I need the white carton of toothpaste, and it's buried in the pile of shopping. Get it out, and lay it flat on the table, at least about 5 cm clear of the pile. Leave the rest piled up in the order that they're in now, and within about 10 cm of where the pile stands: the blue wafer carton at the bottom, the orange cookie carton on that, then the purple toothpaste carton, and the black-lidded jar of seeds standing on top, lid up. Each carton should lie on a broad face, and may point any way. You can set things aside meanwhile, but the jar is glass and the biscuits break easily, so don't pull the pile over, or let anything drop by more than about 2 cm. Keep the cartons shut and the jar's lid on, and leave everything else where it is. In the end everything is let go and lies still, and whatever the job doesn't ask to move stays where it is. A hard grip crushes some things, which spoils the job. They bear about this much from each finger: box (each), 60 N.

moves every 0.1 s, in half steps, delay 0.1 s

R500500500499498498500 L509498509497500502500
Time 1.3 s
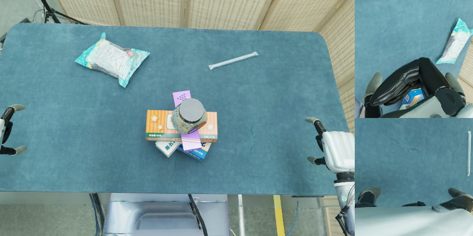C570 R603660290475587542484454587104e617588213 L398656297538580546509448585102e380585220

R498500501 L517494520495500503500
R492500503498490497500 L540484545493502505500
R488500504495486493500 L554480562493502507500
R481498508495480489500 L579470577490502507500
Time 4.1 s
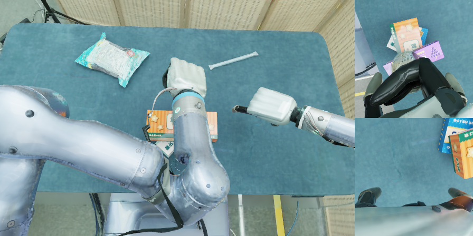C570 R563658306500600500406500534104e601562247 L508626308500600501526499597102e462558269

L507518493
L514534488
L515536490
L513528494
L507518495
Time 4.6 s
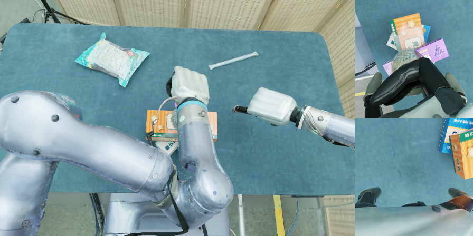C570 R563658306500600500406500534104e601562248 L510631306500600500526500597102e465560269

L503514498
L501514502
L500516500
L498516501
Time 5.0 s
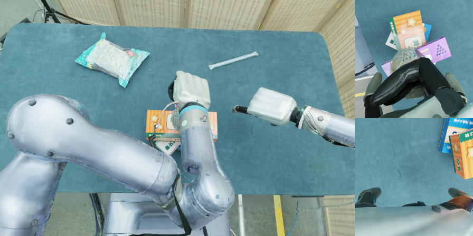C570 R563658306500600500406500534104e601562248 L511634305500600501526499597102e467563269

L498516501
L498516501
L498512501
L498506501
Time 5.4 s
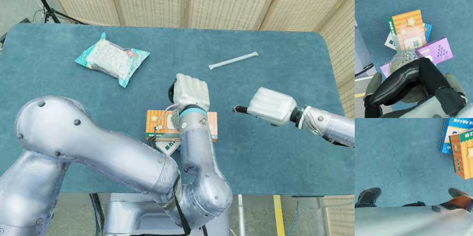C570 R563658306500600500406500534104e601562248 L511637305500600501526499597102e468564269

hold
hold
hold
L498502501500500500460
L498502501500500500460
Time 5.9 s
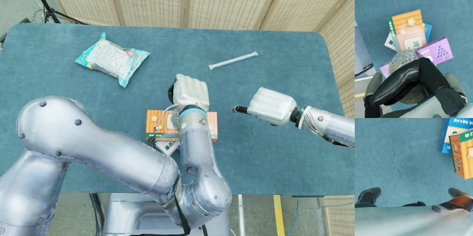C570 R563658306500600500406500534104e601562248 L511637305500600501526499597091e468565269

L500502500500500500460
L500500500500500500460
L500500500500500500460
L500500500500500500460
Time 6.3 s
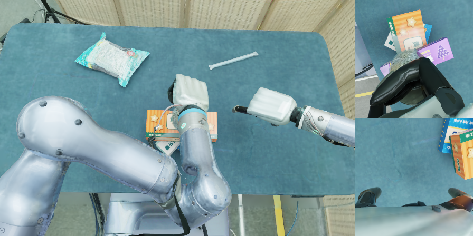C570 R563658306500600500406500534104e601562248 L511638305500600501526499597057e468565269

L500500500500500500460
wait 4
R496498501500498500500 L500488500
R493498500500496500500 L500476500
R476494500500490500500 L483466500500494500490
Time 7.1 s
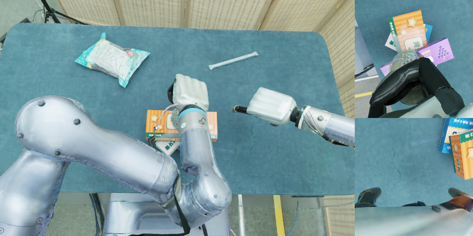C570 R563657306501600500405501533104e600561248 L511636305500600500526500597057e466563269

R461490501501486502500 L466464500502488499490
R441486503501482502500 L426474499502482499490
R428484502498482501500 L396484498500478500490
R414480502501478502500 L371502498501474502490
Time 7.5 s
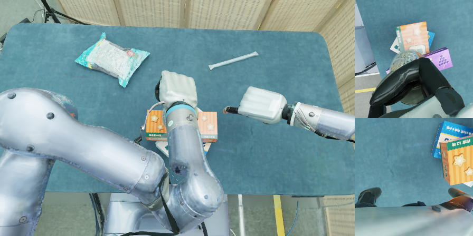C570 R554656306501600500403501524104e598561251 L501632304501600499517500599057e462561270

R410480505501478502500 L370514497501474502490
R406482503500478500500 L372538495500476503490
R405484504500476500500 L377552499501476502490
R405486504501476502500 L393574498501478502490e462530512
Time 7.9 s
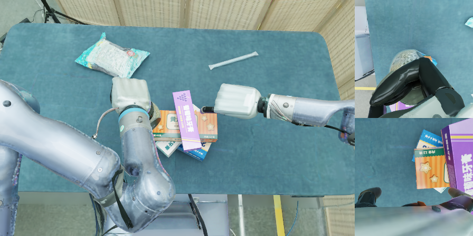C570 R535652307500600499400500507104e590559257 L473639303501600499497501600057e449565274

R406488505503476500500 L404590497501480502490e476540512
R412490501501478502500 L426606496500488503490
R418494502501480502500 L442616497500490503490
R437502501500482500500 L467606499498492501490
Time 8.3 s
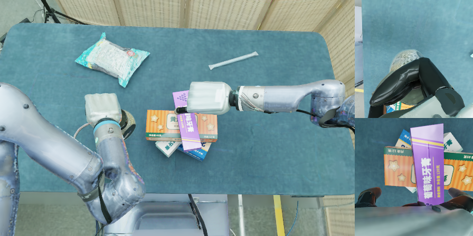C570 R518651308500600500400500492104e582560263 L457660302501600500485500599057e445576276

R448506500500484500500 L480590499
R470510499500488500500 L492564503501498502490
R483512497500492500500 L496548501
R496508498 L500522503
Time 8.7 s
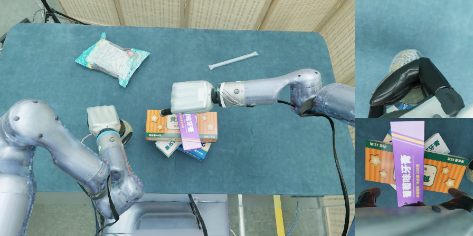C570 R511652308500600500401500484104e577563266 L454674302500600499483501599057e445587276

R498502497 L500506503
L499496506
L498496504
L498496504
L498496504
L500496503
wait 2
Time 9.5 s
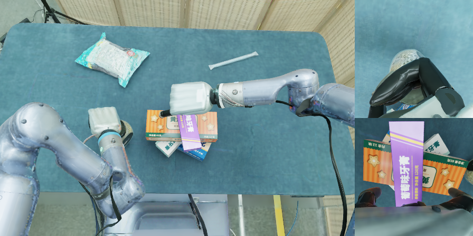C570 R511653307500600500401500483104e577564267 L454676302500600499483501599057e445590276

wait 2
R506512498 L489512498
R511524495 L480524497
R508522494 L481524494
R502520496 L493516497
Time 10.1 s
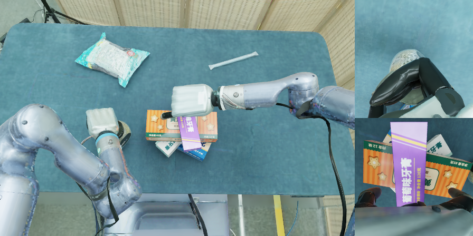C570 R512656307500600500401500483104e577566267 L452679302500600499483501599057e445591276

R500522500 L500512500
R500522500 L502512499
R500518500 L499510498
R500516500 L499510498
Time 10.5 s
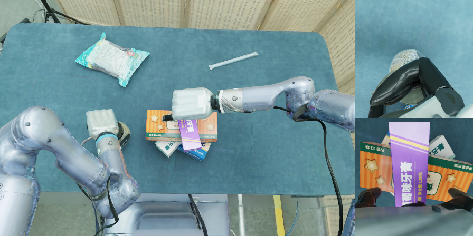C570 R512660306500600500401500483104e577569268 L452681302500600500483500599057e444593276

R500516500 L499510498
R498516501 L500510500
R498512501 L500508500
R498506501 L499506498
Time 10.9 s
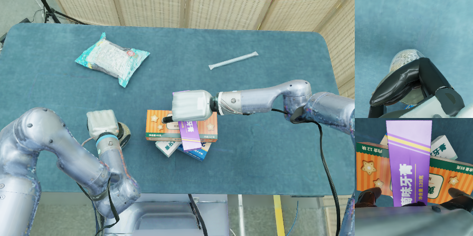C570 R512662306500600500401500483104e577571268 L452682302500600500483500599057e445594276

L500504497
hold
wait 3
R500500500500500500460 L500502500500498500540
R500500500500500500460 L500502500500498500540
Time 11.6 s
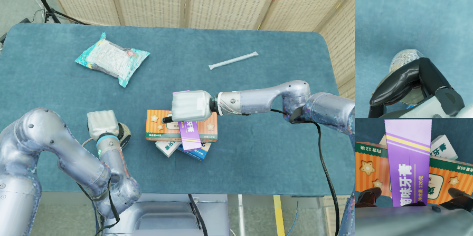C570 R512663307500600500401500483082e577571269 L452682302500600500483500598058e445594276

R500500500500500500460 L500500500499500498539
R500500500500500500460 L500502497499500498518
R500500500500500500460 L499502498500500500509
R500500500500500500460
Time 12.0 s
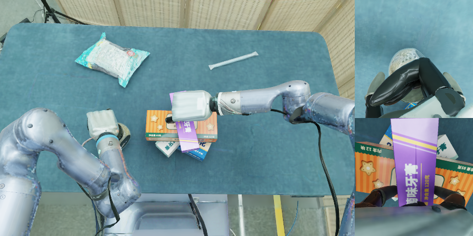C570 R512663307500600500401500483052e577571269 L452682302501600500482500598095e444594276

R500500500500500500460
R500500500500500500460
hold
hold
